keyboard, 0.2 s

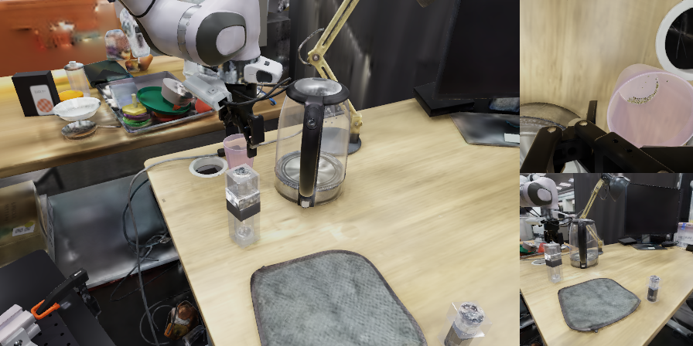R -43 444 731, 0 100 -2, -57 1 82, 88. Camera 511, 0 57 82, 100 0 0

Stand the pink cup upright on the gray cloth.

> f2 x4
